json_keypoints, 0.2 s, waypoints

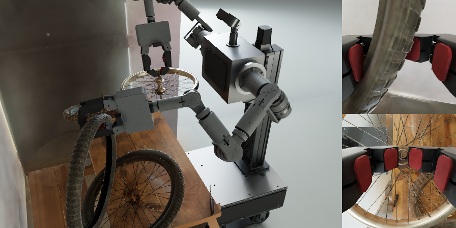R 333 -178 350, -1 40 -92, 100 0 -1, 3. L 832 323 497, 95 -25 -17, 17 -1 98, 1. Camera 866 1477 1285, -28 -78 -56, -94 34 0
{"right": {"points": [334.0, -226.6, 459.6, 321.8, -178.4, 349.8, 344.7, -178.3, 349.6]}, "left": {"points": [717.6, 353.9, 517.3, 833.7, 323.4, 507.3, 830.0, 323.6, 486.5]}}

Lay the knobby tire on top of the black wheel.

{"right": {"points": [332.9, -213.4, 458.5, 322.4, -165.3, 348.6, 342.4, -165.3, 348.6]}, "left": {"points": [706.0, 354.7, 515.4, 821.2, 323.3, 499.8, 816.8, 323.5, 480.2]}}
